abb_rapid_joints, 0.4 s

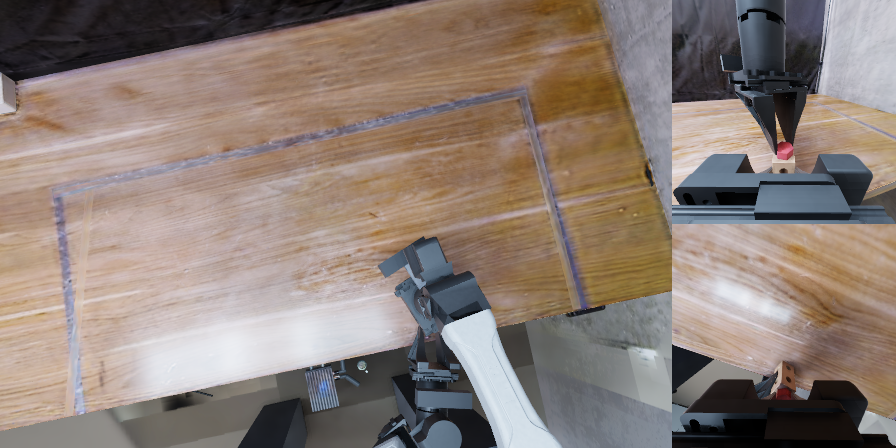R joints 8 118 98 -72 -2 -13, 340 -207 79, -4 3 -100, 34 -94 -4, 21. L joints -68 140 71 67 -53 -1, 327 -204 31, 97 -26 -1, -26 -97 -1, 26. Camera 433 -41 959, 14 -3 -99, -21 -98 0
T_ROB_R: MoveAbsJ [7.7,117.7,97.9,-72.0,-2.3,-12.5], vmax, fine, tool0;
T_ROB_R: g_MoveTo 20.6;
T_ROB_L: MoveAbsJ [-68.4,139.7,71.5,66.7,-53.4,-0.7], vmax, fine, tool0;
T_ROB_L: g_MoveTo 26.0;

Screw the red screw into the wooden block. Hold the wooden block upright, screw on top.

T_ROB_R: MoveAbsJ [13.6,111.3,89.1,-68.2,-0.1,-63.3], vmax, fine, tool0;
T_ROB_R: g_MoveTo 0.0;
T_ROB_L: MoveAbsJ [-68.4,139.7,71.4,66.8,-53.3,-0.6], vmax, fine, tool0;
T_ROB_L: g_MoveTo 0.0;
